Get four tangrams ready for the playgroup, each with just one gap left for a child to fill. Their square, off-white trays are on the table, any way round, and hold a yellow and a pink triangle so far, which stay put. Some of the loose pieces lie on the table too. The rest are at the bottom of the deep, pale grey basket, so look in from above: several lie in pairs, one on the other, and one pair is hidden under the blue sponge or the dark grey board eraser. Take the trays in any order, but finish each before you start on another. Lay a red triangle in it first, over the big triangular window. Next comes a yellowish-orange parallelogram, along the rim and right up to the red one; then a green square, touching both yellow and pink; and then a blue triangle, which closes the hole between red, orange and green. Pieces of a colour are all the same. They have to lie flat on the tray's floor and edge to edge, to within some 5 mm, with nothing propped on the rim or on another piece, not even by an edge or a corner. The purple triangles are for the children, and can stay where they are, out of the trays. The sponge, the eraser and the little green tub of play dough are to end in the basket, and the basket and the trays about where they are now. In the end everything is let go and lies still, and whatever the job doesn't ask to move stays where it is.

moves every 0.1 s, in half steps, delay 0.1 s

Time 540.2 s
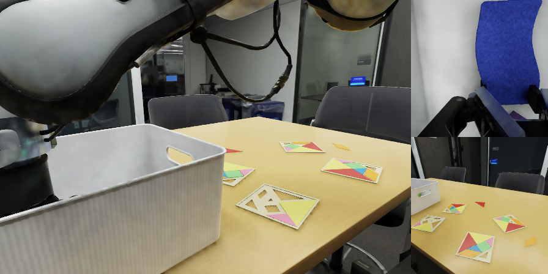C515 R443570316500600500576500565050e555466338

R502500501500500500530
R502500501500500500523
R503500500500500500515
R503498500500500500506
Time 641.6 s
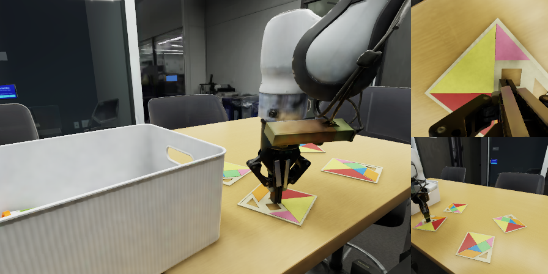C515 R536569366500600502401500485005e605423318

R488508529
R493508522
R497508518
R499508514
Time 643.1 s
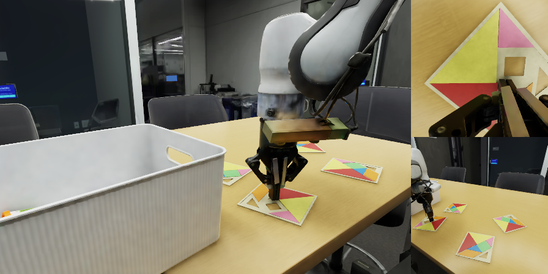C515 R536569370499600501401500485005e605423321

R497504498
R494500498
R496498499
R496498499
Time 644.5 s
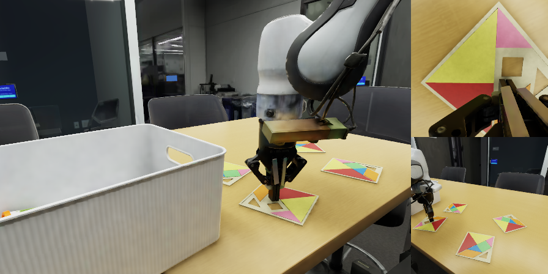C515 R536570370500600500401500484005e605423322

R498442499500500500540
R501418498502500501540
R503428500504500501540
R504446495506500499540
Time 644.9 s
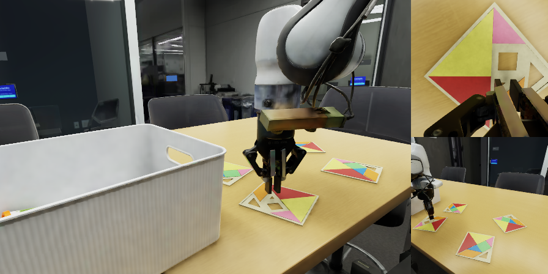C515 R535564371500600498401500484020e606423318

R504470491504500501540
R502484487502500501540
R502492487500500503533
R503494490500500503525
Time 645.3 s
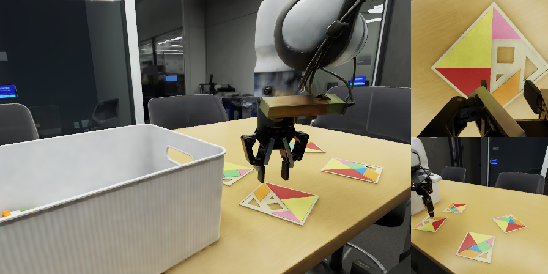C515 R535560371501600499401501484054e607422312

R504494491502500501516
R506494495503500500508
R507496498
R507498500
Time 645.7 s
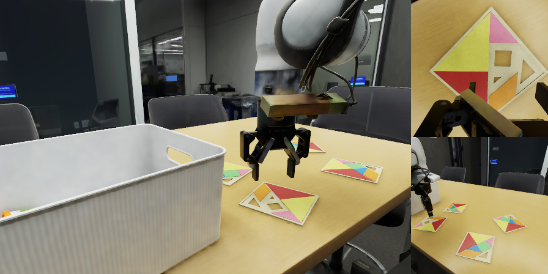C515 R535559370500600499401500484075e607422310

R504500501
hold
hold
hold
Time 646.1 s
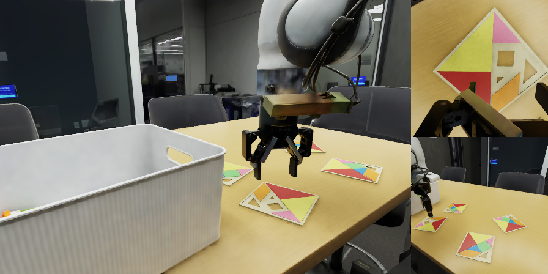C515 R536559370501600500401501484075e608422309

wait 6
R487476498499504502500
R476448495499508502500
R454408491500510500500
R437374487502512501500
R419360481503514500500
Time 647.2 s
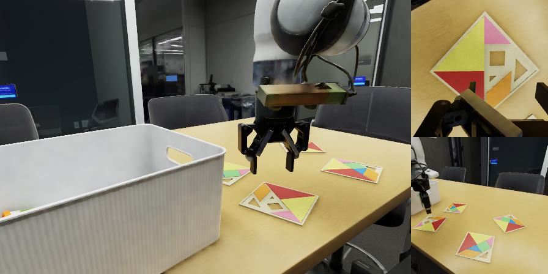C515 R532553369500600498401500486075e608422306

R408358475503518500500
R395376470503520500500
R383394466501520498500
R386426469501518498500
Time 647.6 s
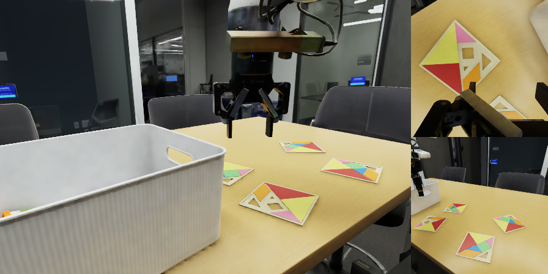C515 R519533364499600500400499491075e610422301

R391452475500516497500
R395472483498516496500
R419486494497512498500
R415496493496512499500
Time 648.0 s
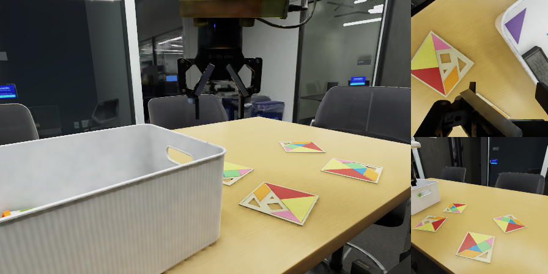C515 R504524359499600502400499496075e607422305

R410500492496514499500
R400502487497514498500
R412502486497512498500
R409510484496512499500
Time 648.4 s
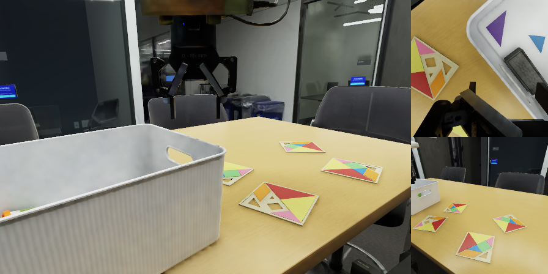C515 R494524356500600502400500500075e602423316

R405516486496514499500
R398520483497514500500
R412518486497512500500
R413526489496514499500
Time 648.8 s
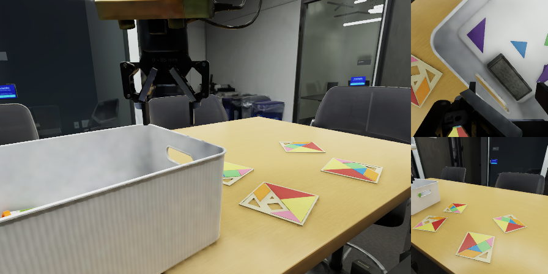C515 R484526353500600502400500502075e597427327

R410532492497514500500
R402538491498516499500
R418532493498514499500
R418540493498514499500
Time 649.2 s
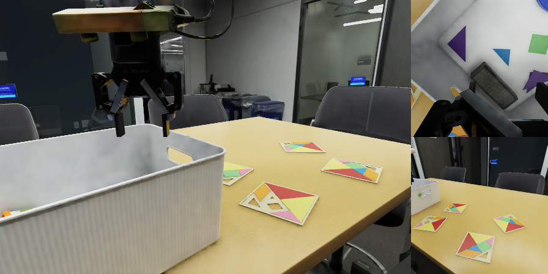C515 R472531349500600500400500506075e588433336

R418546496500514500500
R411552495500516500500
R425542496500514500500
R427550497500514500500
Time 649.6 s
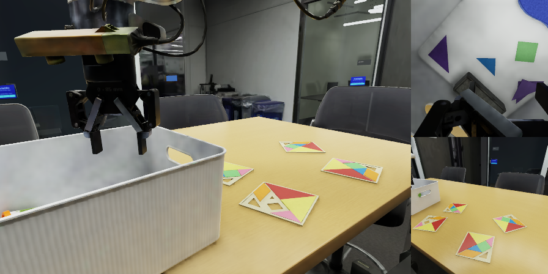C515 R463537346501600499400501509075e579441341

R427558500502514501500
R424566500502516501500
R434556500502514501500
R442564501502512501500
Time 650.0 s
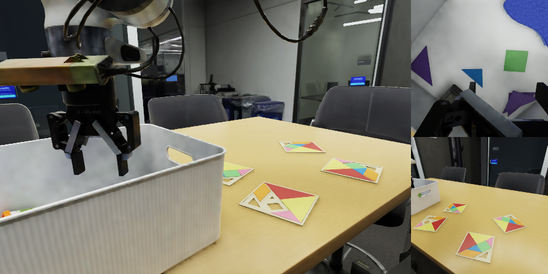C515 R455546344501600499401501512075e571448342

R446572505503510502500
R450574507503508502500
R452566507504508505500
R458560509504508505500
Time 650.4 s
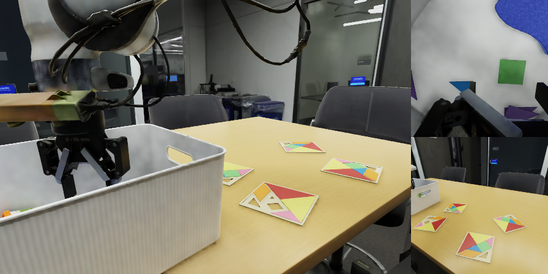C515 R451555343503600499401503513075e565455343

R466550512504508505500
R472542514504508505500
R473534512504508505500
R475528513502508507500
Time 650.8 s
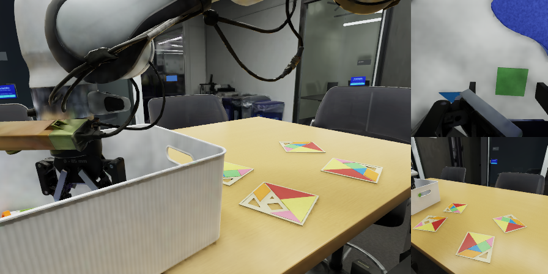C515 R449564342503600498401503513075e561460344

R474524511504508508500
R476522512505508506500
R479522511505508506500
R480522510504508505500
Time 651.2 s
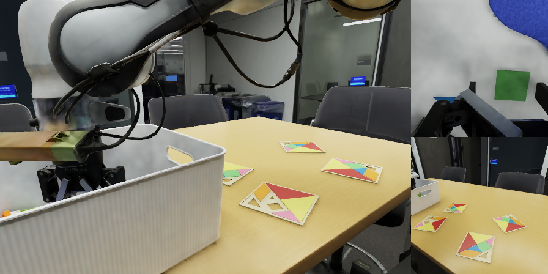C515 R449568343503600498401503514075e560462344

R478518509504508505500
R480512510504508505500
R479508511505508506500
R477504510505508506500
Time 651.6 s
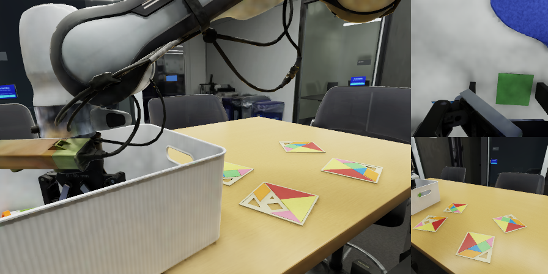C515 R449570343503600498401503514075e560463344

R479502511505508506500
R480502510504508505500
R483502510502506504500
R486502505
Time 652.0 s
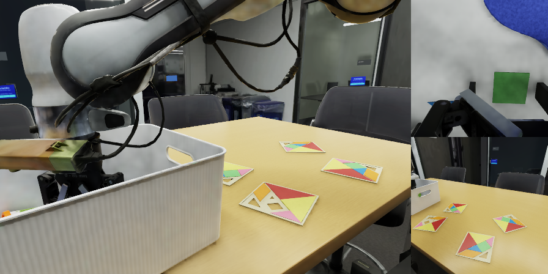C515 R448570343501600499401502516075e560463344

R490502503
R496502502
hold
hold
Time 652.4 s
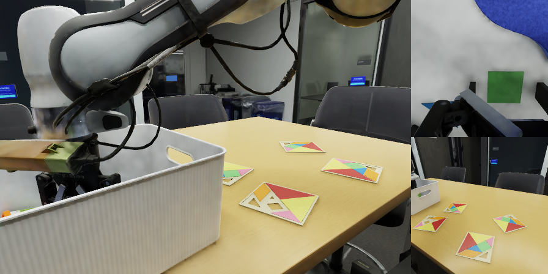C515 R446570344500600500402501517075e559464344

hold
hold
R501498498500500500460
R501498498500500500460
R501498498500500500460
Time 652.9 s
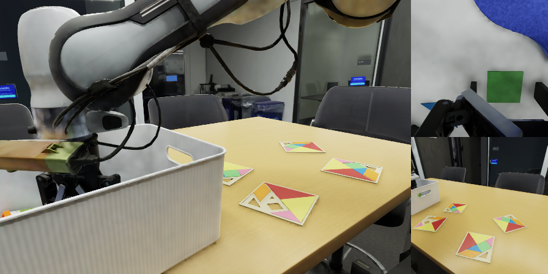C515 R446570344500600499402500517068e559465345

R503498500500500500460
R503498500500500500460
R504500498501500498460
R504502498501498498460
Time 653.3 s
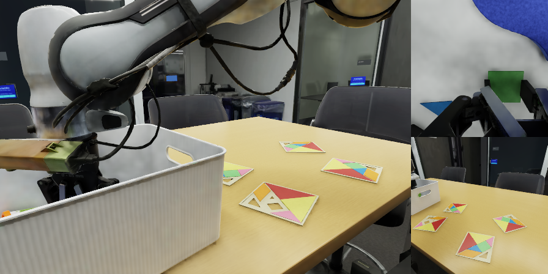C515 R446570344500600500402500517041e559465344

R506500499501500498460
R504500501501500498460
R506500502
R506500502
R504500501
R506500502
R506500502
R504500501
R504500501
R504500501
R504500501
R504500501
R504500501
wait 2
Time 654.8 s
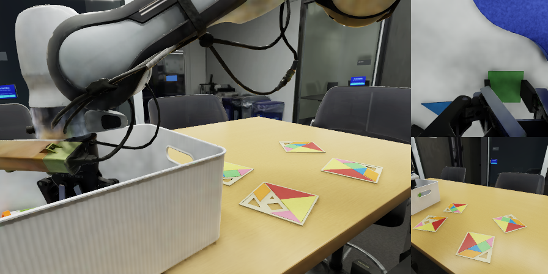C515 R446570344501600500402501517041e559464344

R506474499
R508446499
R521406496499496502490
R533370490498492503490
R559354482496490502490
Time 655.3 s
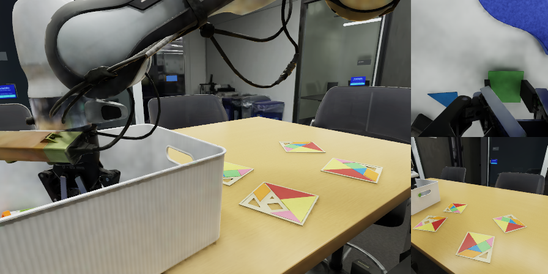C515 R447565345501600502402501517041e561461343

R580350480493486502490
R603362483494484501490
R618376484494482501490
R631394489494482501490
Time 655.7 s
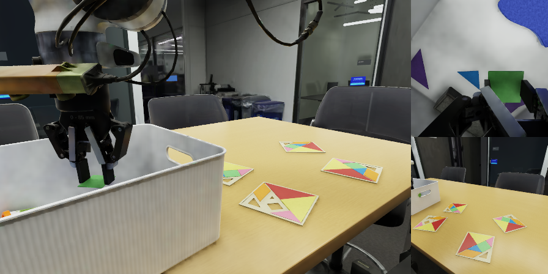C515 R456544344501600502401501514041e572447341

R640406491496482502490
R634424496498482503490
R620440501499484504490
R608452504501484506490
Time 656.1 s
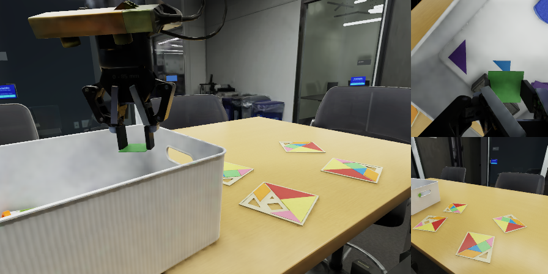C515 R474530344503600500400503508041e588433334

R571468499500488507490
R568474504501488508490
R568476506501486508490
R577474511501486508490
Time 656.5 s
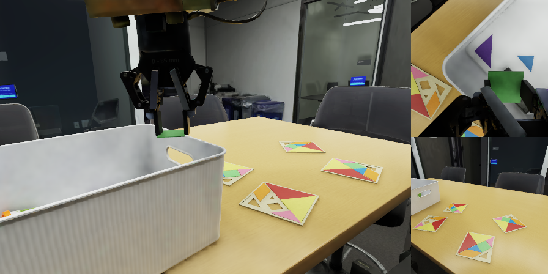C515 R488526345504600499400504505041e598425322

R556476510501488508490
R558482516503488510490
R564488518503486510490
R573494526503484510490
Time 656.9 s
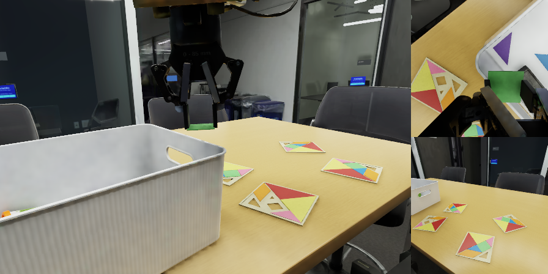C515 R500524346504600498400504503041e605422309

R553494520503486510490
R551502521504486511490
R553510520503486510490
R560520523503484510490e536504449
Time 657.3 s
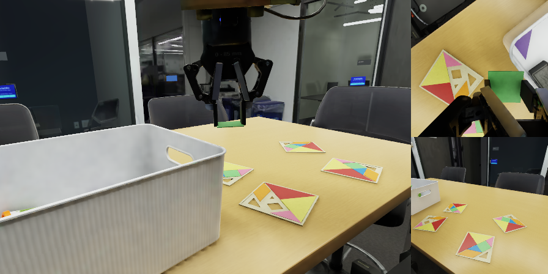C515 R511524351504600499400504500041e610422298

R541514516501486508490
R538524516501486508490
R537536518501484508490
R543548523501484508490
